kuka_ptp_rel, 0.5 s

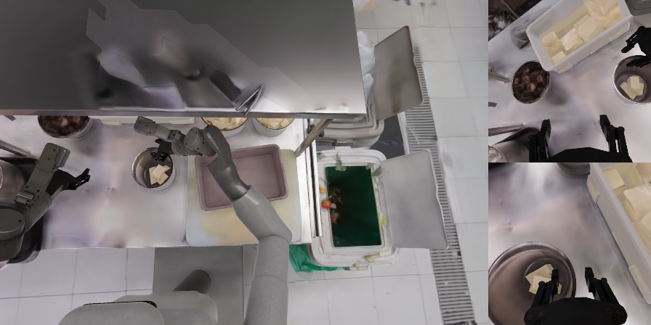R joints 50 12 -42 -78 -4 55 63, 506 77 126, 18 65 -74, 96 -29 -3, 38. L joints -129 78 106 -133 -143 56 62, 405 247 297, 68 -3 -73, -35 -89 -29, 71. Camera 225 -158 1054, 24 -5 -97, -1 -100 5

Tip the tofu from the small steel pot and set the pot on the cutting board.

R: PTP_REL {A1 -0.95, A2 0.51, A3 -1.82, A4 1.73, A5 3.13, A6 -2.48, A7 -3.44}
R: GRIP(0.0)
L: GRIP(72.2)
